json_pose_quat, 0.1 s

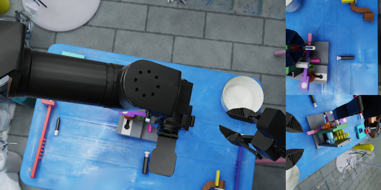R 299 -201 182, 36 61 -71, 86 -51 0, 32. L 296 -59 170, 0 -2 -100, 19 98 -2, 4. Camera 172 0 1089, 21 0 -98, 1 -100 0
{"right": {"position": [0.299, -0.201, 0.182], "rotation": [0.190, -0.801, -0.460, -0.332], "gripper": 0.032}, "left": {"position": [0.296, -0.059, 0.170], "rotation": [0.002, 0.095, 0.995, -0.009], "gripper": 0.004}}

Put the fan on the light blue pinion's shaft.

{"right": {"rotation": [0.189, -0.802, -0.459, -0.332]}, "left": {"position": [0.297, -0.058, 0.164], "rotation": [0.003, 0.094, 0.996, -0.008], "gripper": 0.000}}
